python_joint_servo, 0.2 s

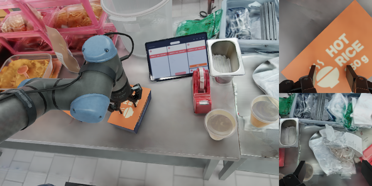R joints -73 -53 -112 -77 81 14, 367 -376 421, 49 -2 -87, -1 -100 2, 87. L joints -91 -81 -137 -51 93 -33, 343 181 75, 1 6 -100, 52 -86 -4, 50. Camera 44 -42 689, 49 25 -84, 13 -97 -21
right.servo_j([-1.278, -0.923, -1.950, -1.352, 1.412, 0.243])
right.gripper.move(0.087)
left.servo_j([-1.590, -1.420, -2.391, -0.892, 1.629, -0.572])
left.gripper.move(0.050)

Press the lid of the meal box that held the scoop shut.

left.servo_j([-1.591, -1.423, -2.393, -0.887, 1.630, -0.572])
